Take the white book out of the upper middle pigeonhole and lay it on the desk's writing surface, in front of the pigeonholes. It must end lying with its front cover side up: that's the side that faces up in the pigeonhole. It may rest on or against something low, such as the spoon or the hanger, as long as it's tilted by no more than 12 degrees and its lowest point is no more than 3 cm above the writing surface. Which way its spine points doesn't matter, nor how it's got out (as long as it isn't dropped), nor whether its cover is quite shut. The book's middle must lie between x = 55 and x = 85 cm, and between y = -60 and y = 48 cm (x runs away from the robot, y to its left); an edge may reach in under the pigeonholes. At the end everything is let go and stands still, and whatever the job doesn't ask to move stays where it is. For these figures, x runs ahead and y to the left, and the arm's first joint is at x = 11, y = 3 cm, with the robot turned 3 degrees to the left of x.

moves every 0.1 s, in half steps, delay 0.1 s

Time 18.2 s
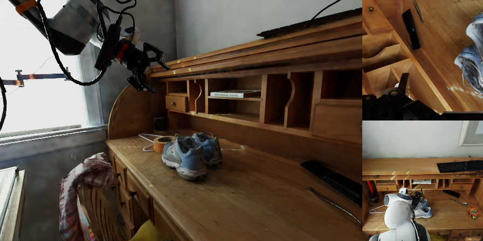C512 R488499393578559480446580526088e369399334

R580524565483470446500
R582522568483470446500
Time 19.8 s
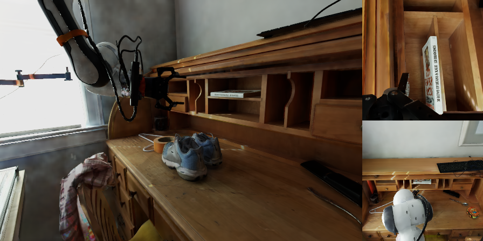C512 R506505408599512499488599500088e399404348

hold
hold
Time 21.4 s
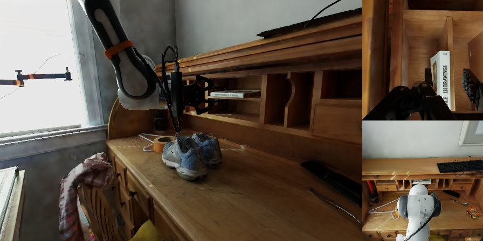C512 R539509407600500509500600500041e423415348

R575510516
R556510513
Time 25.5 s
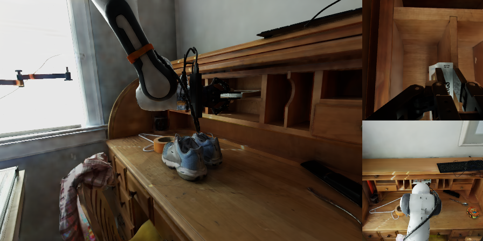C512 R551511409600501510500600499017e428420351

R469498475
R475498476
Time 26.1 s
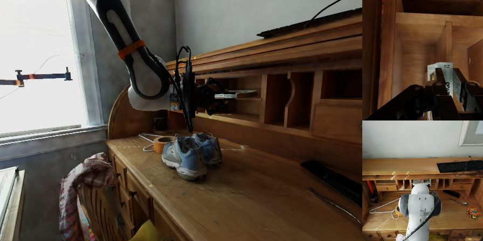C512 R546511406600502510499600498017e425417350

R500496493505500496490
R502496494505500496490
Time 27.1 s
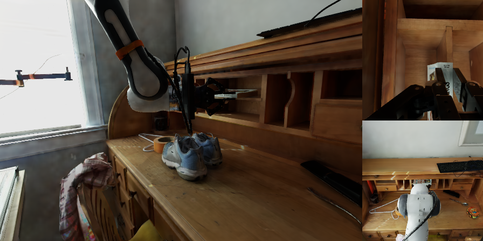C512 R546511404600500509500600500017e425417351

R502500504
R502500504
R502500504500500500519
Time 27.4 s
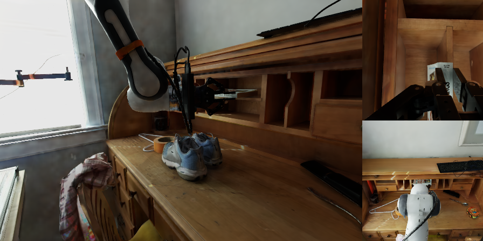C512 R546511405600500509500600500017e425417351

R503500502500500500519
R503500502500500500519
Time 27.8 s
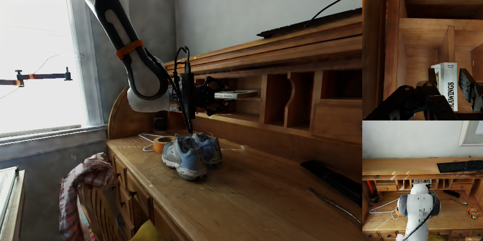C512 R546510405600499509501600500036e425417351

R501506503
R501506503
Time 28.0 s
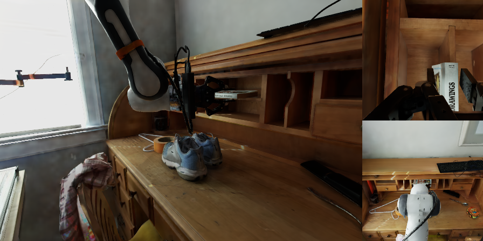C512 R546510405600499509501600500036e425417351

R502506501
R502506501
R502506501
R502506501
R502504501
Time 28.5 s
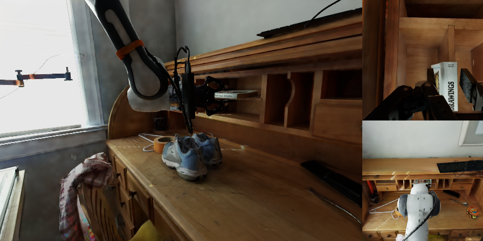C512 R546510405600499509501600500036e425417351

R500504507499498502500
R498502513
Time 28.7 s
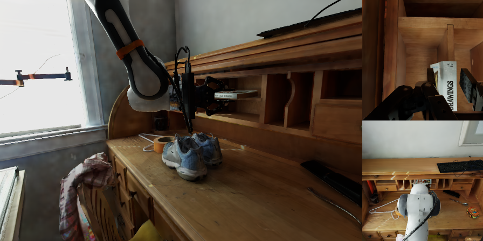C512 R546511405600500510500600500036e425417351

R492502533500496500500
R487502549498494499500
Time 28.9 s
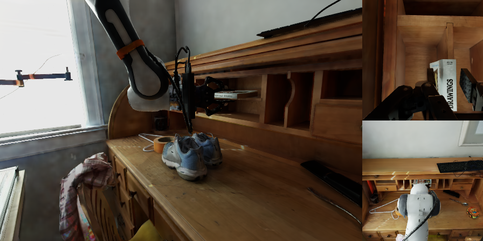C512 R545510407599500510500600501036e425417351

R484502564498492499506
R482502570498490499506
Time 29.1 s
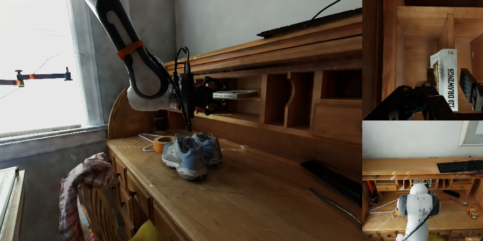C512 R544511411599500513500600501037e425417352

R485502567498492499506
R486502561498492499500
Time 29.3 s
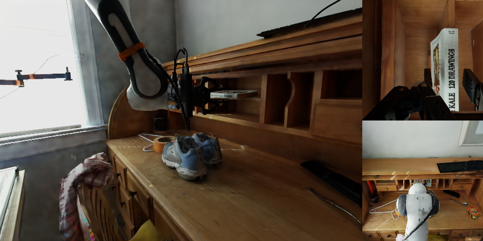C512 R543510415599500515500600501042e425418353

R492502545
R496502531e496506521
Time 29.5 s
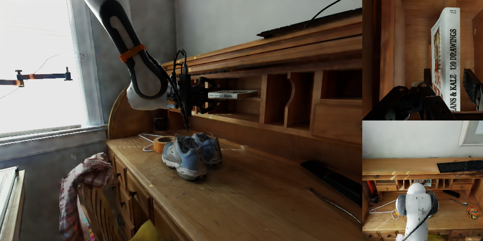C512 R541510421598500517500600501043e425419354

R499504516e496504517
R501504506
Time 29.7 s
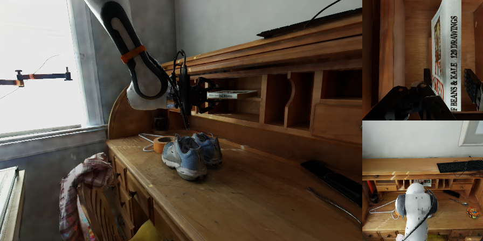C512 R541510423598500519500600500043e425419355

hold
R504502493
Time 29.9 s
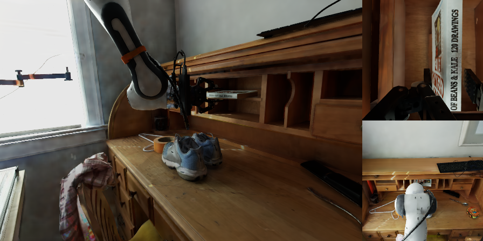C512 R541510424598500519500600500043e425419356

R504502493
R502502497
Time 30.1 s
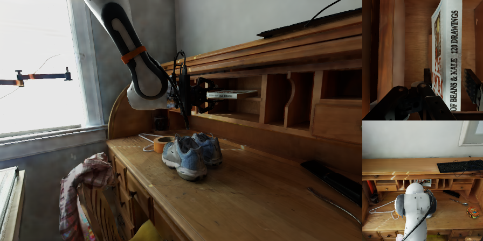C512 R541511423598500518500600500043e424419356

hold
hold
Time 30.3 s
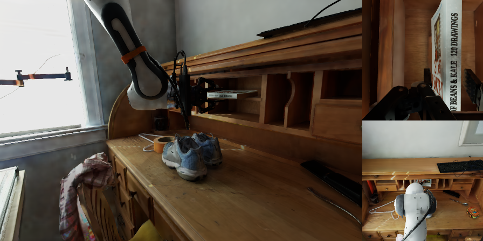C512 R541511423598500518500600500043e424419356

hold
hold
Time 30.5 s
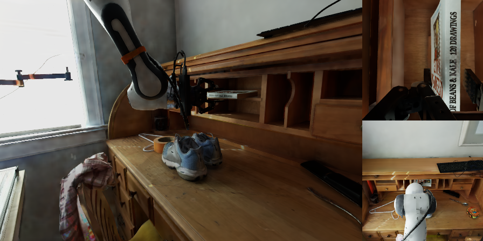C512 R541511423598500518500600500043e424419356

hold
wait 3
R501500498500498500460
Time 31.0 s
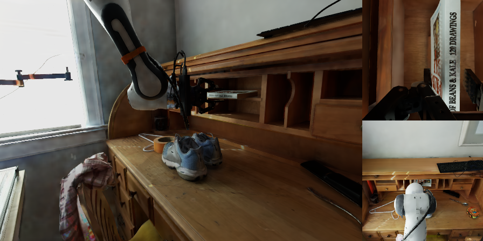C512 R541511423598500518500600500043e424419356

R501500498500498500460
R500500500500498500460
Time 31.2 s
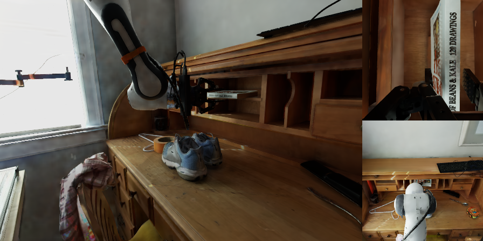C512 R541511423598500517500600500031e424419356

R500500500500498500469
R499500502500498500479
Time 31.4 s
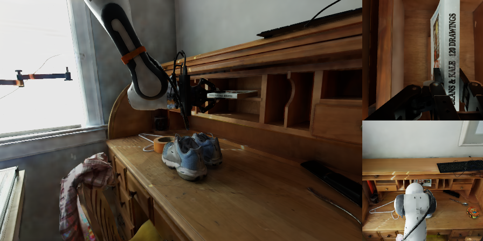C512 R541511423598500517500600500020e424419356

R500498500500498500482
R500498500500498500482
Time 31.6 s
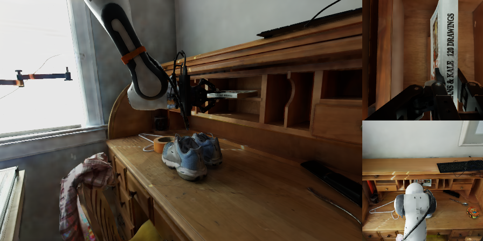C512 R541511423598500518500600500018e424419356

R499498502500498500482
hold
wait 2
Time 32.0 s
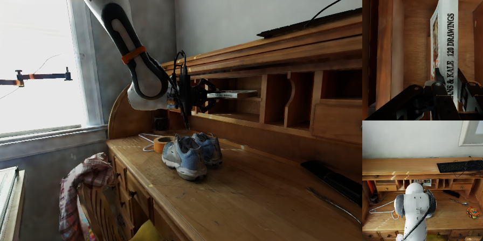C512 R541511423598500518500600500018e424419356

hold
R493496496
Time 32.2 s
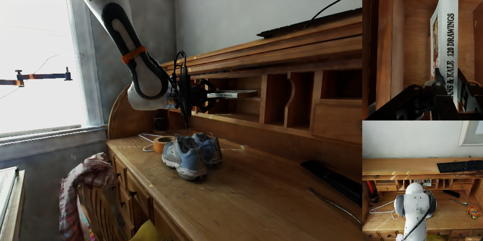C512 R541511423598500518500600500018e424419356

R487492491
R457488471
R428484450
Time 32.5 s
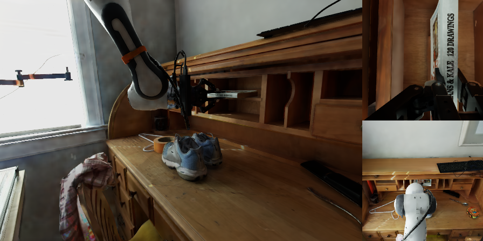C512 R541511423598500518500600499018e424419356

R399482431
R384478418
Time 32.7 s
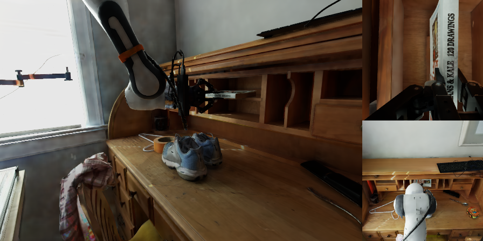C512 R538511421598501519499600499018e422417355

R395476423
R413476435503502495490
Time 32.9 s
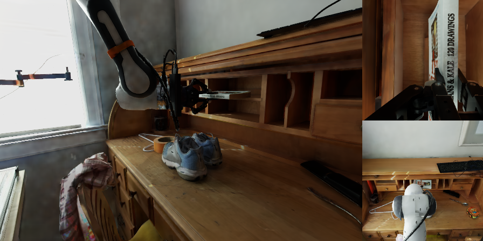C512 R531511417598503519498600498018e418414353

R442476454503504495490
R463476469504504493490
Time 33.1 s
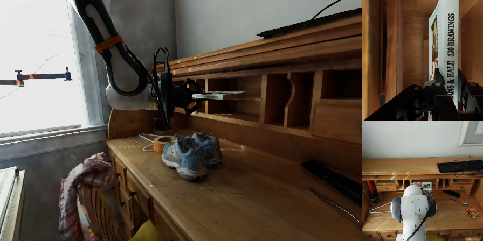C512 R525511412598504520497600498018e414411351

R480476480504504493490
R487474484506504492490
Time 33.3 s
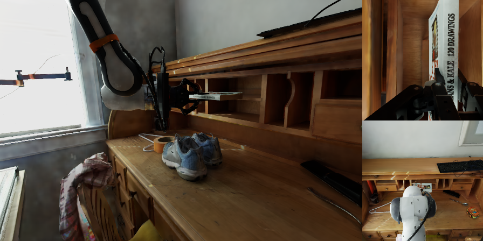C512 R523511412598504520497600497018e413410351

R490474486506504492490
R490474486506504492490
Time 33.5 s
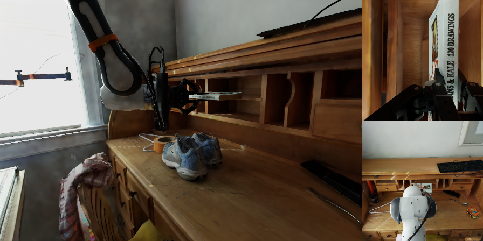C512 R523511411598503520498600498018e413410351

R491480489504504493490
R492486490
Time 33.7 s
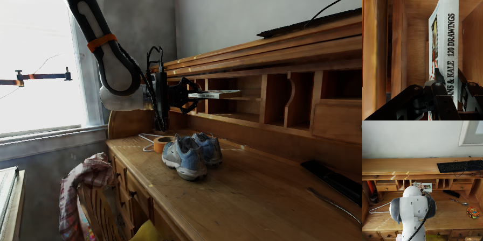C512 R523509411598501519500600499018e412409351

R496492492
R499498494
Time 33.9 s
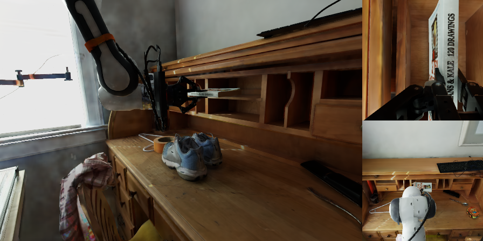C512 R522508410598499519501600500018e411409350

hold
hold
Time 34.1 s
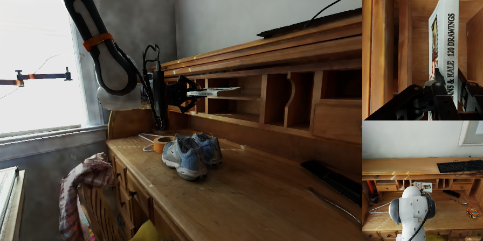C512 R522508410598499518501600500018e411409350

R503502502
R502502504
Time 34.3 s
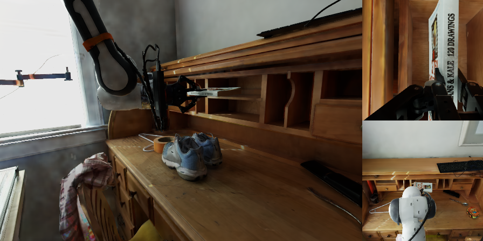C512 R522508409598499518501600500018e411409350

R502502504
R502502504
R503502502
R503502502
R503502502
R504506483499502504490
R506508466498506506490
R506514418497514512490
R507520377496520517490
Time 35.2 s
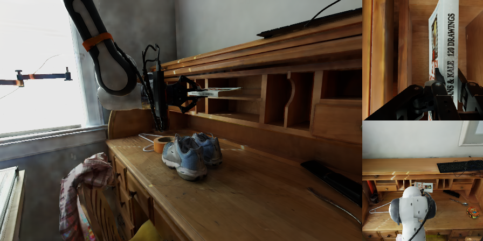C512 R523508407599500516500600500018e411409350

R504522342496524521490
R502520324495528523490
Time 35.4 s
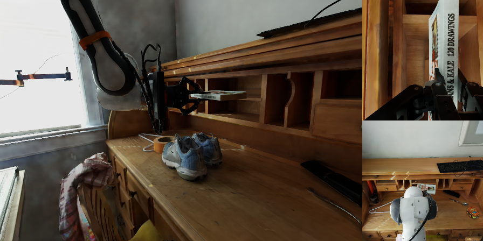C512 R525511396599505509495600499018e410408347

R498518319493528524490
R494518321495528526490
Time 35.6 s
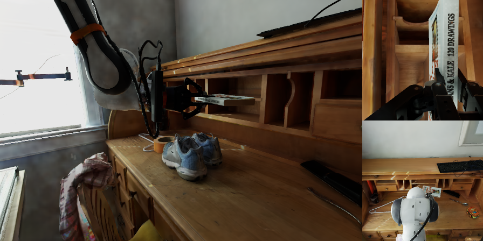C512 R526513382599511500489599499018e409406344

R498536333492530526490
R503554344492530526490
